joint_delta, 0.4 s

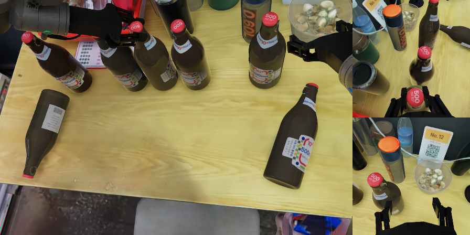R joints -7 16 22 -116 -10 54 48, 462 -325 220, 78 22 -59, 27 -96 0, 72. L joints -47 33 49 -85 -24 38 -50, 500 2 222, 21 -74 -64, -96 -27 -1, 29. Camera 149 -209 704, 31 24 -92, 6 -97 -23

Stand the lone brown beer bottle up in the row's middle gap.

L502500499502499492499543
